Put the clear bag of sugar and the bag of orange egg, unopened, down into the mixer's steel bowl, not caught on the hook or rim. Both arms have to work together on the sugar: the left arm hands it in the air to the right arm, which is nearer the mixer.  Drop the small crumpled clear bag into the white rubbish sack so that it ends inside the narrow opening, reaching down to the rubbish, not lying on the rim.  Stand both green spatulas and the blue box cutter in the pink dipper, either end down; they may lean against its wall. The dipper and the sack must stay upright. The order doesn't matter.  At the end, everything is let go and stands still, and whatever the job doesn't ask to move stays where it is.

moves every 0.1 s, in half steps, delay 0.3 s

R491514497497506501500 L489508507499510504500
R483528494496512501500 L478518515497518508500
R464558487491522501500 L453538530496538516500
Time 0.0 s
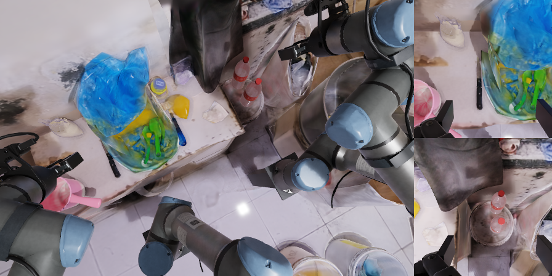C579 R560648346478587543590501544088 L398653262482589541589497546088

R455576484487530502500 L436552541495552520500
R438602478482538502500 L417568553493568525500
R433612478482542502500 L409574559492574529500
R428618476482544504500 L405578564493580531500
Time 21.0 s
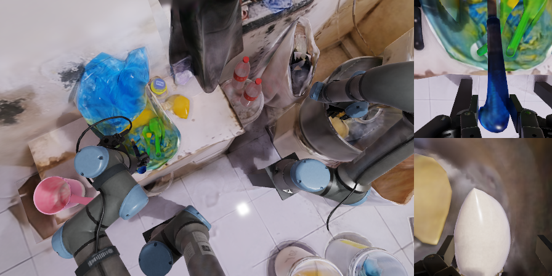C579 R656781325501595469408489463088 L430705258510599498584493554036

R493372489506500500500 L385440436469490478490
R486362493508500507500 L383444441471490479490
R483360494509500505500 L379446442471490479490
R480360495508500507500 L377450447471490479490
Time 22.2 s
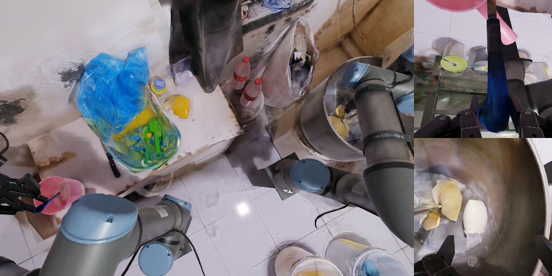C579 R652718322502598482407495463088 L366676228551571452570498571036

L489496496
hold
hold
hold
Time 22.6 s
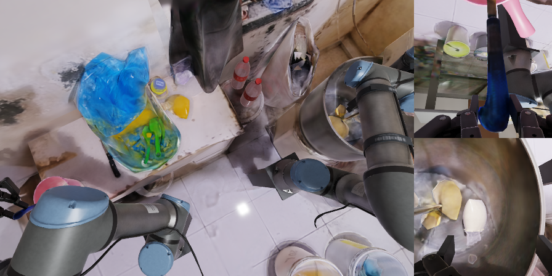C579 R651716321502598482407495463088 L359673225555566449568499573036

R483496505502490501500 L499512502
R468492508503482503500 L499522502
R432480518507464505500 L499552502
R409472523509452505500 L499572502
R379464531513436507500 L499602504
R370462532513430507500 L499616504502500501490
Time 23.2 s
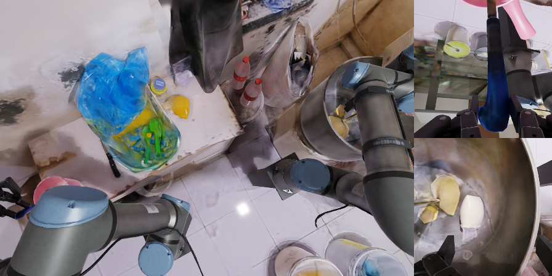C579 R646715323502599484412494454088 L358677225555566449568499573036

R358466528513428507500 L501616504
R358472523513428507500 L501606503
R354482511510426508500 L502584501
R353488507508424507500 L502568501
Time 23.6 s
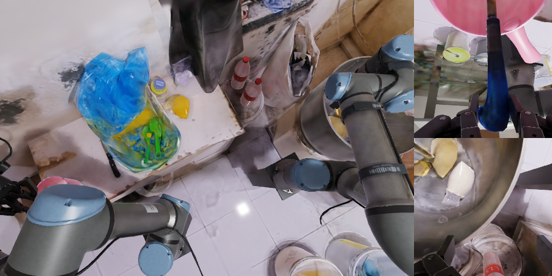C579 R626709328503600492435496424088 L358694226555567449568499573036

R353498496505420504500 L502548501
R355504491502418501500 L502538501
R354512480500418500500 L502520501500500500516
R356518476500420500500 L502508501500500500516
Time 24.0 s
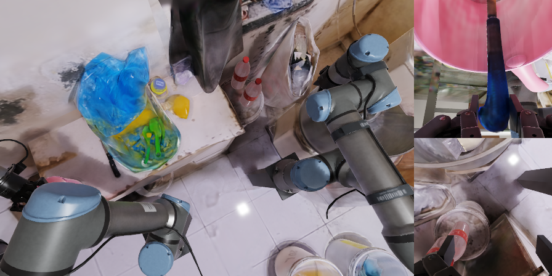C579 R596706330500600500483500401088 L358710226555567450568499573036

R357522472500422500500 L500500500500500500516
R357522472500422500500 L500500500500500500512
R358524470500424500500 L499484502
R358524470500424500500 L497468503
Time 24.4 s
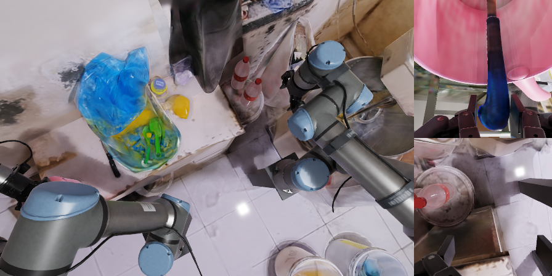C579 R572708327500600500528500404088 L358713226555567450568499573045

R358526470500424500500 L491426507
R357524472500422500500 L488398510
R357530479500420500500 L503374520503502503500
R356534482498420499500 L522372527507504505500
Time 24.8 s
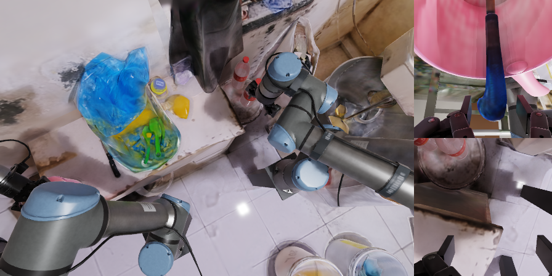C579 R543713321500600500575500433088 L358707227555566450568499573052

R360544493498426499500 L563412537529518513500
R362550500500434500500 L592456546550530520500
R366562512500444500500 L623502553563538525500
R369568521500450500500 L631516555563538525500
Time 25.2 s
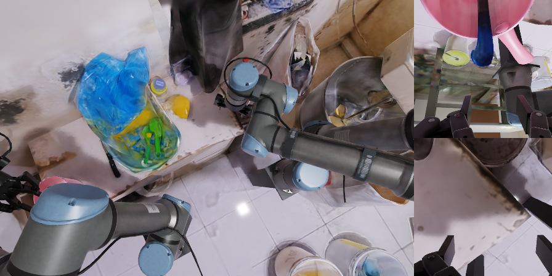C579 R516719318500600499597500477088 L361686231552571452571497571052

R376574532500454500500 L632540558560538523500
R379578535500454500500 L626548562560536523500
R390574535500458500500 L616566567556534522500
R399570532500462500500 L609574569556532522500
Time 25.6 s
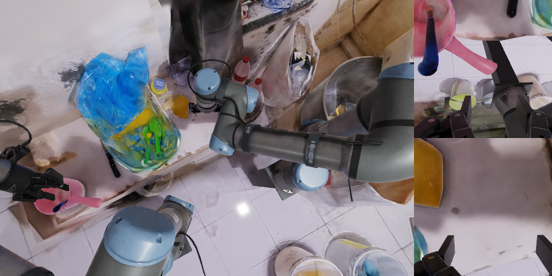C579 R495729320500600500600500508088 L381688240532590472585486550052

R428550523500472500500 L600588570552532521500
R449536518500480500500 L594594570550530520500
R478516509500490500500 L588600570546530519500
R488508504 L586602569545528518500
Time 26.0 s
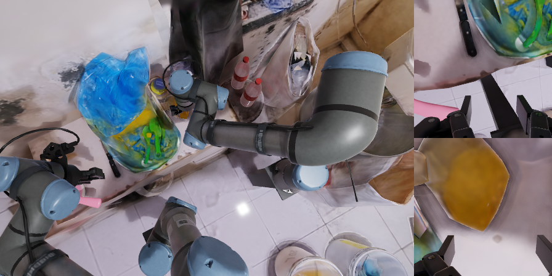C579 R474744327500600500594500535088 L405702254514599506596486522052

L576596566541526517500
L572588560540524514500
L552564544530518511500
L538546531521512507500
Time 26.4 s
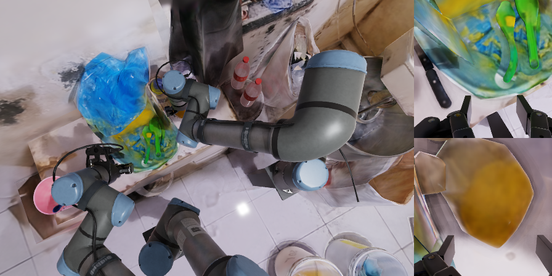C579 R471746328500600500592500539088 L419719265506595529600493503052

L516522514509506505500
L509510505
hold
hold
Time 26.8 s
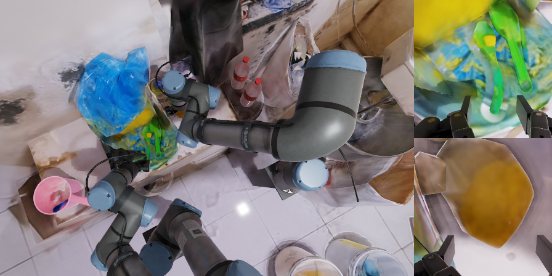C579 R471746328500600500592500539088 L428730273504589545600500492052

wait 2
R499510502 L501512503500498500500
R496522505500498500500 L502524505499496497500
R493536508 L506550508499494497500
R495542509500496500500 L507564511499492497500
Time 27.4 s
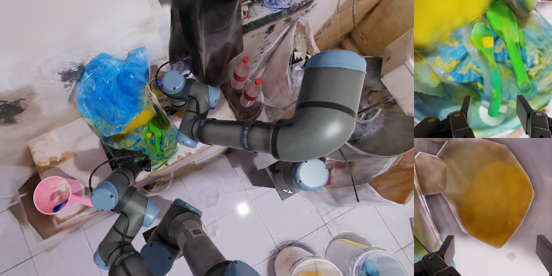C579 R471746328500600500592500539088 L428731273504589546600501491052

R495538509 L507568511
R498532506 L505558510
R499520510 L502544507
R497510514 L502536507
